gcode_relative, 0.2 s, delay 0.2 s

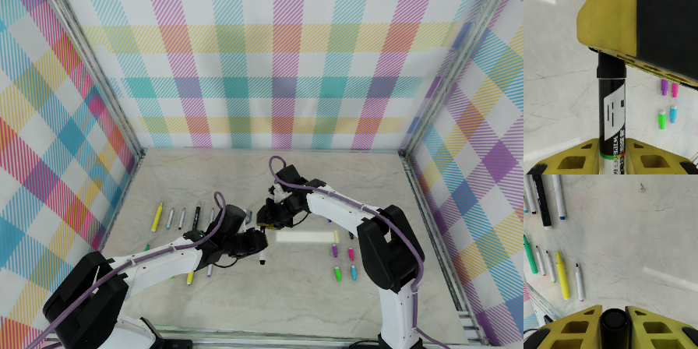R 348 29 96, -2 65 -76, -1 -76 -65, 14. L 277 28 103, 34 -61 -71, 2 -75 66, 15. Camera -80 4 868, 63 3 -77, 3 -100 -2

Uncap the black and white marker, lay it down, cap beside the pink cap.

T1 G91 G1 X17.4 Y-2.9 Z6.7 A0.0 B-3.9 C-1.9 S0.0
T2 G91 G1 X-14.5 Y0.8 Z-6.2 A0.1 B3.4 C-1.7 S0.0
